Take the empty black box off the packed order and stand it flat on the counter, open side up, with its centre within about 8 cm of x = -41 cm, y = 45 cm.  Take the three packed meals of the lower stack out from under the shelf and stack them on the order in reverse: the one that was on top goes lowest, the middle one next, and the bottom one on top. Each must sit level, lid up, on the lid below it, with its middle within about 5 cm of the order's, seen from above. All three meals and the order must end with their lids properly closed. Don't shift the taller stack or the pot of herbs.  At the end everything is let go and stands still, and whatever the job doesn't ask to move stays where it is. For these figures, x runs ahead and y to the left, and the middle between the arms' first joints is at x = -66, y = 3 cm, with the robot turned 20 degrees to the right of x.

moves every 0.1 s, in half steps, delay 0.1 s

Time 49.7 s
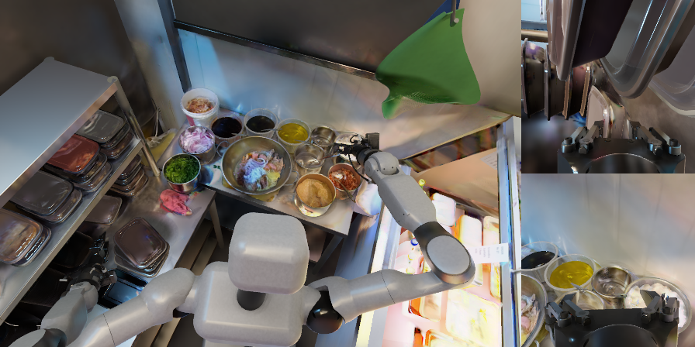C558 R590750449491560580599499512088e619689302 L342807367484540590505592460031e376706246

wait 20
L492510528
L489520549
L488518557
L490508531
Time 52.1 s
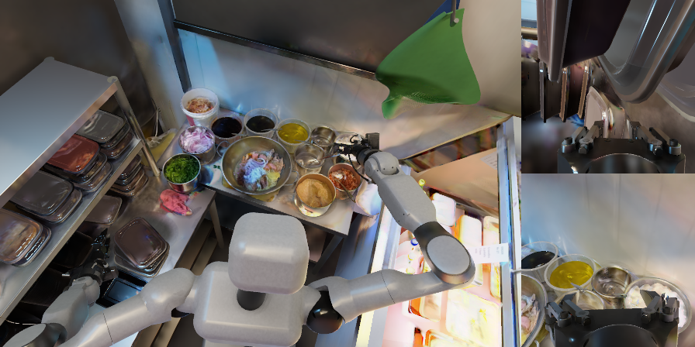C558 R590750449491560580599499512088e619689302 L341810373484541590505591460031e373709249

L490502525
L488504525
L490502531
L490502523
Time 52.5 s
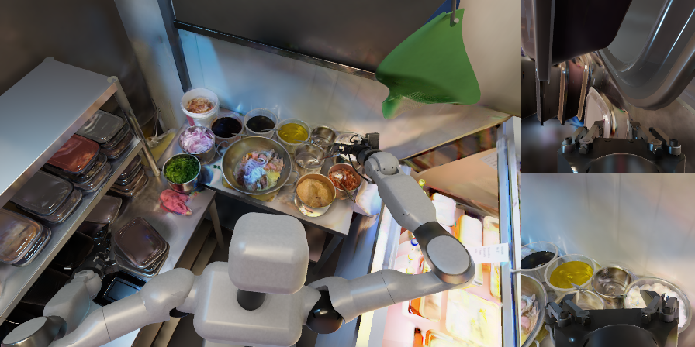C558 R590750449491560580599499512088e619689302 L339812379484541590505591460031e370712253

L491500519
L493500516
L493500516
L493502516
